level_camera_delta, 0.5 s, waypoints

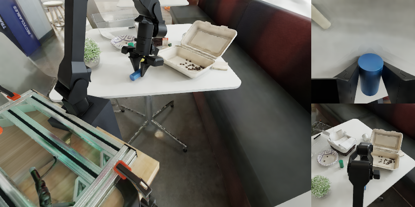R -77 360 553, -21 95 -25, 77 0 -64, 24. Camera 376, -1 70 71, 100 2 0

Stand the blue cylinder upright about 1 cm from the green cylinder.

R499475505506499497476
